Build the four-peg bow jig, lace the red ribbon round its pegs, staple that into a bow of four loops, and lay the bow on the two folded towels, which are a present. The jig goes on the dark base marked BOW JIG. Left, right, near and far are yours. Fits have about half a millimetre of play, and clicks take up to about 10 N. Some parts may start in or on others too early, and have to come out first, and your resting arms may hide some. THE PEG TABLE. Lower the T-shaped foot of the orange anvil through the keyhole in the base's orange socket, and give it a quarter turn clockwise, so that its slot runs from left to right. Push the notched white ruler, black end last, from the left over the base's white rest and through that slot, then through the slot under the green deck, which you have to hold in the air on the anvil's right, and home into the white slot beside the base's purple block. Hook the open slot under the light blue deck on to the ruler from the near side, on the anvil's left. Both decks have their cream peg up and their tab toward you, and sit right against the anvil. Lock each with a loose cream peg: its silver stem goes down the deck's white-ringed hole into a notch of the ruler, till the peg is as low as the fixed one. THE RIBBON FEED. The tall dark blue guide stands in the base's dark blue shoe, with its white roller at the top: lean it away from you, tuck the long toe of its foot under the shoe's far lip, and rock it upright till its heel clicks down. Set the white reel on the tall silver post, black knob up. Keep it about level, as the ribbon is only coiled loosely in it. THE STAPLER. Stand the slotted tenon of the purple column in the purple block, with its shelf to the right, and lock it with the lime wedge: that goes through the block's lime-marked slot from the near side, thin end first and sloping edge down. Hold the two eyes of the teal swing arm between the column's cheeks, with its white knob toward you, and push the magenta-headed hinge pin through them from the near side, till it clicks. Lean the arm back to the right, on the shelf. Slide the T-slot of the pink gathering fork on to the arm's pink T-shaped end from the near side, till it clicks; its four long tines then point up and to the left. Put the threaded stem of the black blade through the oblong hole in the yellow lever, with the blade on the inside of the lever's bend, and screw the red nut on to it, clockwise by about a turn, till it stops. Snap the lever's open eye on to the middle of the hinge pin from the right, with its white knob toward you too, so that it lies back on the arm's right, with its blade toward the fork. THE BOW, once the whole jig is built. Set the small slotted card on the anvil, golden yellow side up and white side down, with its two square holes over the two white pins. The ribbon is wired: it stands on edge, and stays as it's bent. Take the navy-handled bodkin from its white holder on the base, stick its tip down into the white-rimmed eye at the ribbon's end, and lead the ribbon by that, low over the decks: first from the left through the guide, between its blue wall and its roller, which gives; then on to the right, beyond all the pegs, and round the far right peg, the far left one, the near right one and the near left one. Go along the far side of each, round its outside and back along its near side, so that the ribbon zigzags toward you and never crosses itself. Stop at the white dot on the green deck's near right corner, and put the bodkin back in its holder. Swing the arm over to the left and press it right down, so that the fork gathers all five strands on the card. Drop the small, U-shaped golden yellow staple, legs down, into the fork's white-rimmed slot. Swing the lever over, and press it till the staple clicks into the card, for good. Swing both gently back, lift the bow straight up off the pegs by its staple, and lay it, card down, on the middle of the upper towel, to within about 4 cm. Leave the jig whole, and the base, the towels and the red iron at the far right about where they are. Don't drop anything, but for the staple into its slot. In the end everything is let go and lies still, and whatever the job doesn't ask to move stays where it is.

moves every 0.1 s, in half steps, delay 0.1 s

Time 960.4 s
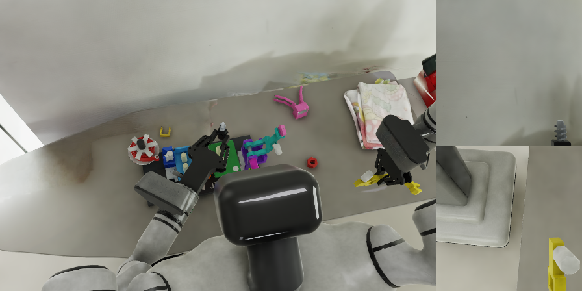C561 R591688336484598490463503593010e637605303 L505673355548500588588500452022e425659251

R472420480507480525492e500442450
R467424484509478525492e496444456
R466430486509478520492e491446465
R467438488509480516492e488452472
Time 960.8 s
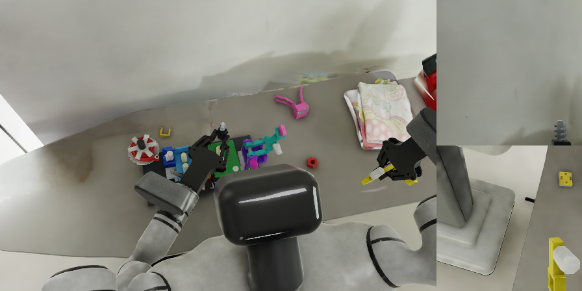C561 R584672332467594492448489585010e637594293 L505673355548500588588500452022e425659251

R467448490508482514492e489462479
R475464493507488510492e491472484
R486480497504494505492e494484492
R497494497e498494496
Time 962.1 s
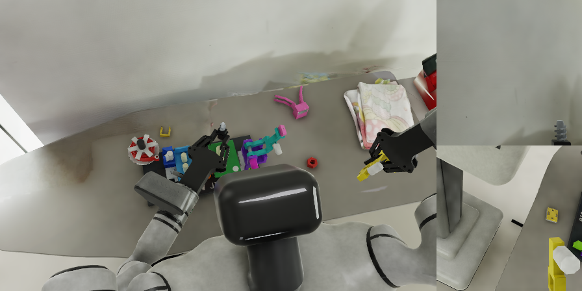C561 R576663332457590495440475576010e636588289 L505673355548500588588500452022e425659251

R459516546517500519492e510530502
R451516554520502520492e511534504
R446514556523502523492e511540504
R441512560525500526492e509544507
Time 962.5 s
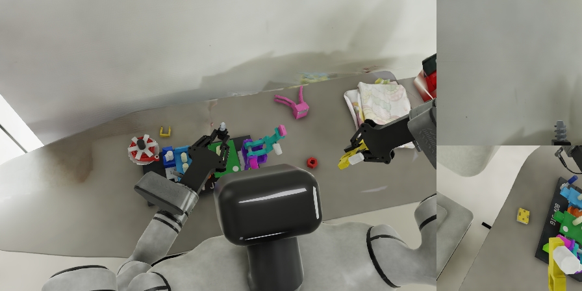C561 R568666341446584505444460572010e637593290 L505673355548500588588500452022e425659251

R438510562525502526492e508548509
R432506564526504526492e507550512
R429502562529502527492e505554511
R428498560529504527492e502556514
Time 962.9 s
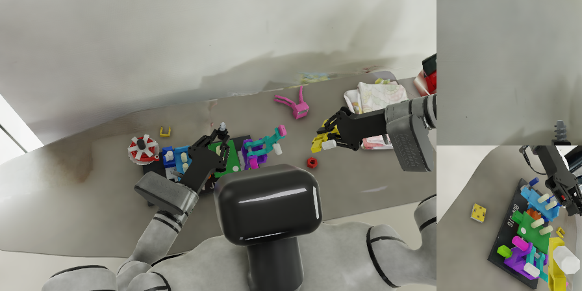C561 R554669355431569521455436562010e639604292 L505673355548500588588500452022e425659251

R427494553529506527492e500558515
R427490549529506527492e496558517
R428486544528506525492e494560520
R428480540526508524492e490560522
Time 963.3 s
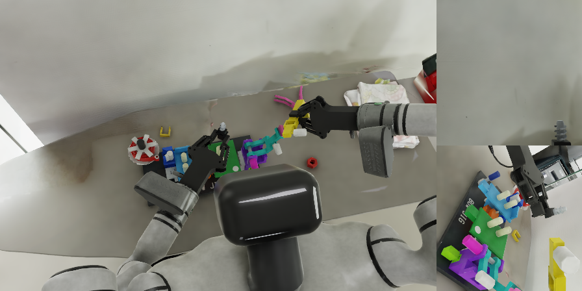C561 R540668365421549537470417548010e639615295 L505673355548500588588500452022e425659251

R430478530525508522492e486558523
R434476524525508522492e484556522
R438472518524508520492e482554523
R443472514517510519492e480550524
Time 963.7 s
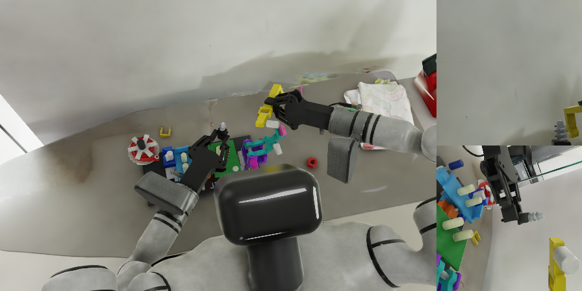C561 R526664371418530548485406532010e636627299 L505673355548500588588500452022e425659251

R449472507516510517492e478546525
R453472503517510514492e476544521
R458472499515510513492e476540519
R465474495510510513492e476536519
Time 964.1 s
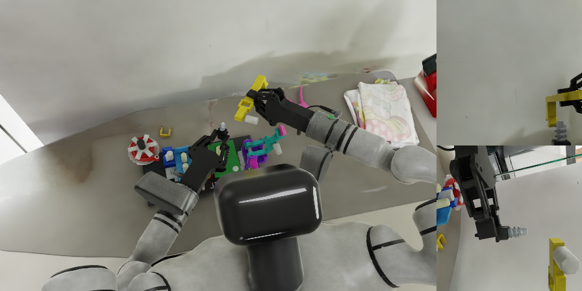C561 R518660372419516556495403522010e632635303 L505673355548500588588500452022e425659251

R472478495510508509492e477532517
R476480495508506508492e480528515
R480484494506506508492e481522512
R484486494505504507492e483518512
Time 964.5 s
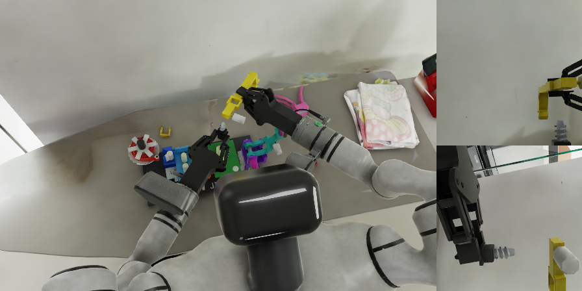C561 R512656371422506562504401515010e628642306 L505673355548500588588500452022e425659251

R489488494503504503492e488512507
R492492497e493508505
R495498498e496504502
hold
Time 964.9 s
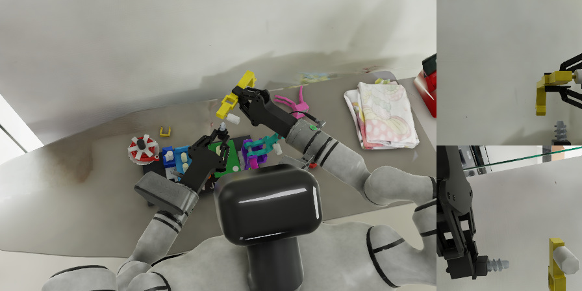C561 R510654370424504564506401513010e626644307 L505673355548500588588500452022e425659251

hold
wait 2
R499506498
R498510496
R498514494
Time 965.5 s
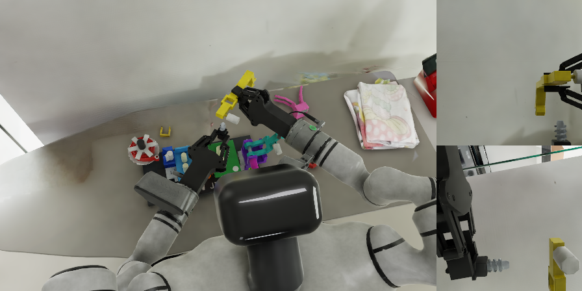C561 R510654371424503564506401512010e625645307 L505673355548500588588500452022e425659251

R498514494
R498512496
R498512496
R498510496
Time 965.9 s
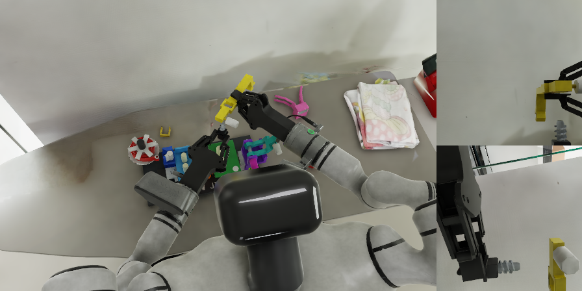C561 R509657370424503564506401513010e625647305 L505673355548500588588500452022e425659251

R498512496
R498512496
R498512494
R498510494
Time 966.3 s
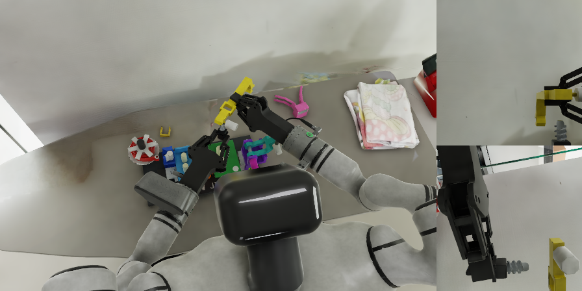C561 R509659369424503564506401512010e624648304 L505673355548500588588500452022e425659251

R500510496
R500512496
R498512496
R498508496
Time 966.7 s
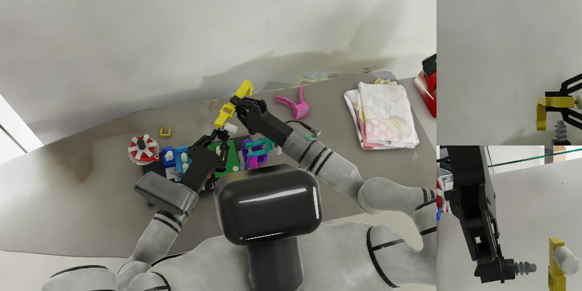C561 R509660369424503564506401513010e624649302 L505673355548500588588500452022e425659251

R499504498
hold
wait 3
R497500493
R494500485
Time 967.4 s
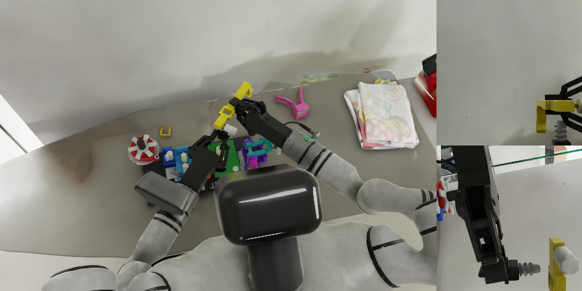C561 R508661368423504564506401513010e623650302 L505673355548500588588500452022e425659251

R495498489
R497498493
R498496490501500502492
R495496489
